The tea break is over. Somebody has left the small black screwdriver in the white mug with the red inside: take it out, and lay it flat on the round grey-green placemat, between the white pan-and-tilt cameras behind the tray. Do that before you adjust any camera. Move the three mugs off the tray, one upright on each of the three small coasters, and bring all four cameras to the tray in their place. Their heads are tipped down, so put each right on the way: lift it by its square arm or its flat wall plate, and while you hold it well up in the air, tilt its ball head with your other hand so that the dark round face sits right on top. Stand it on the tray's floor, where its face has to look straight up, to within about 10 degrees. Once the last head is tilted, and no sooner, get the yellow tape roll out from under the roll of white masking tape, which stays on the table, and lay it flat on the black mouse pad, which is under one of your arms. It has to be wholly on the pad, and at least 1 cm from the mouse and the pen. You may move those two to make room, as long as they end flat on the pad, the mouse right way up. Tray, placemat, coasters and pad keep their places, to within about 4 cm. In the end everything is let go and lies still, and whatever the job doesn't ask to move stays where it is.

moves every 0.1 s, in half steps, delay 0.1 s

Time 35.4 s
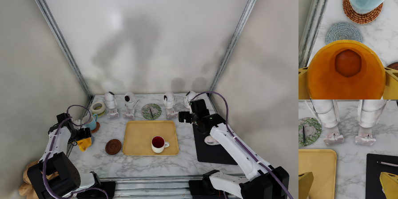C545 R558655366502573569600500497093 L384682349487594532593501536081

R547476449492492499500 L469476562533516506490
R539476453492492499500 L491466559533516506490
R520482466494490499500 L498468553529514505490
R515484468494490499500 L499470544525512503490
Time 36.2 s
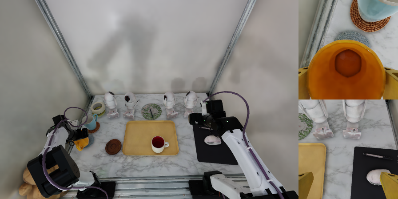C545 R570650358504575566600498496093 L379685351486592536594501534081

R506484479496492500500 L501468542524510501490
R508486479496492500500 L499468542524510501490
R508486479498492500500 L498470538523510504490
R506488479498492500500 L497474530516506502490
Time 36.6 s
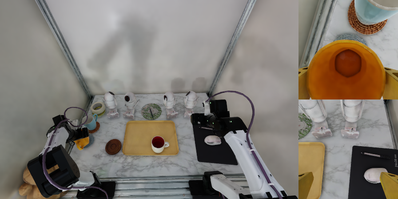C545 R572648357504575566600498496093 L379685353487591539595500532081

R500488482498492502500 L499476524514506502490
R496490486498492502500 L500478520512504503490
R495490489498492502500 L498480518512504503490
R495492491500494500500 L498482514508502503490
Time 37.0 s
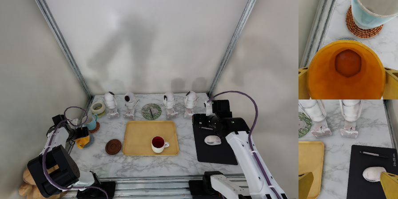C545 R573647355503575566600498497093 L379684355487590542595499530081

R495492491 L499484510506502501490
R497494492 L499486506
R497496494 L498486504
L496488504
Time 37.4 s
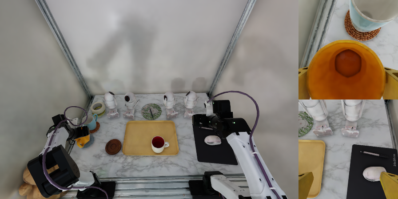C545 R573647354502575566600498499093 L379683356488589544596498529081

L496488504
L496488504
L496488502
L498490502
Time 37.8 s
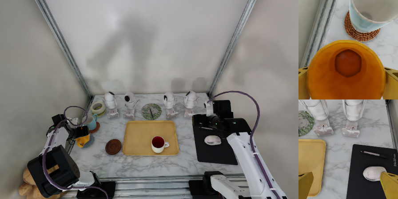C545 R572647354501576565600498500093 L379682357488588545596498529081

L500496500
hold
L502504496
L502504496
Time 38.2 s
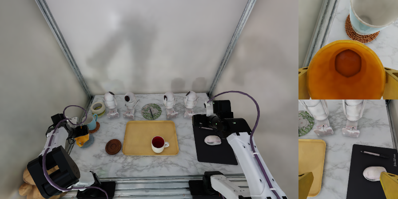C545 R572647354501576565600498500093 L379681357487588546596499529081

L502504496
L502504498
L502504498
L502504498
L500504498
L502504498
L502516498
L500526498
L502534498
L502538498
L502544496
L500538498
L500540498
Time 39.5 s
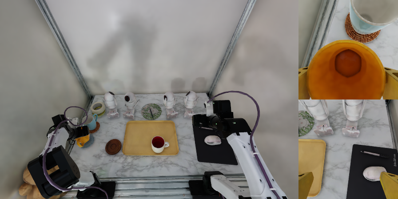C545 R572647354501576566600498500093 L379683357487588546596499529081

L500540500
L500546498
L500544498
L500540498
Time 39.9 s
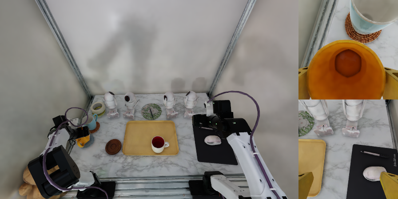C545 R572647354501576566600498500093 L379684357486587547596499529081

L500536498
L502536496
L502538496
L501538494496500496490
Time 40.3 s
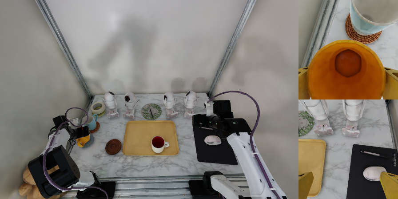C545 R572647354501576566600498500093 L378685357486587548596499529081

L501532494
L502518496
L498502502
L496496504
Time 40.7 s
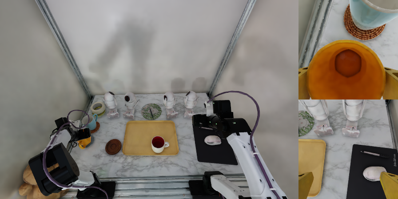C545 R572647354501576566600498500093 L379689356488588545596498529081

hold
hold
hold
hold
L502500500498500500514
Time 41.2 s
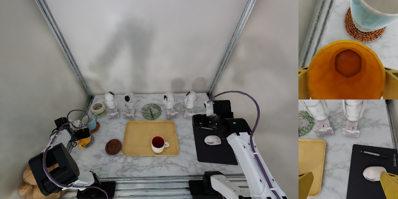C545 R572647354501576566600498500093 L379689357487588546596499529081

L502500500498500500513
L500500498498500500512
L504502496
L503504494
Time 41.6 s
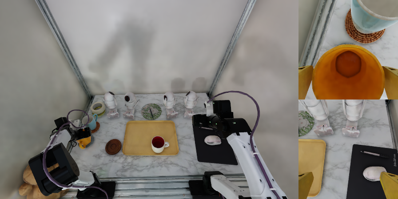C545 R572647354501576566600498500093 L378689357486587547596499529092

L503504494
L507486487
L512470479
L517442468
L521418457
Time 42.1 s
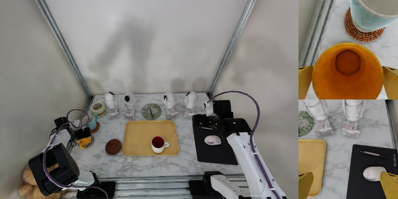C545 R572647354501575566600498500093 L379687356487588546596499529092

L545420457
L567440454496498498500
L585464452491496495500
L594484457487492493500
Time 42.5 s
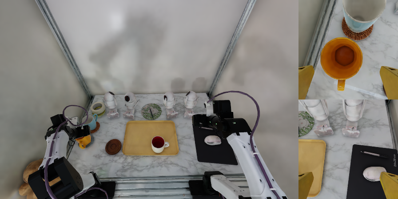C545 R572646354501575566600498500093 L385675353486586550596500527092

L590496460485488494500
L588504460485484494500
L556510462487482495500
L552512462488478497500
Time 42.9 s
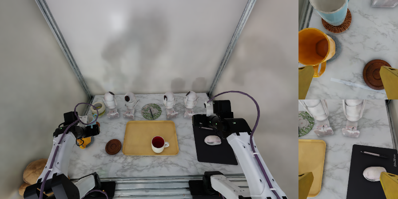C545 R572646354501575566600498500093 L402671352491587548597497523092

L556516462486478500500
L574518464486482500500
L550516464488482501500
L542514465488476501500
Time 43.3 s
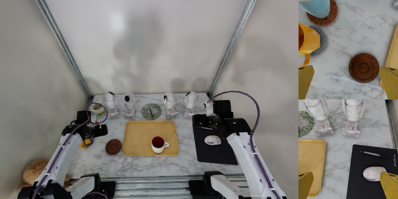C545 R572646354501575566600498500093 L414672351493589545597496523092

L547514467490476503500
L565514469490478503500
L542512475490478503500
L536512478490476503500
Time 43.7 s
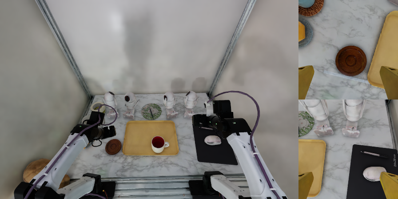C545 R572646354501575566600498500093 L427673348494591542597495525092

L540508483491474505500
L561504485491480505500
L541504485492480505500
L535506486493478507500
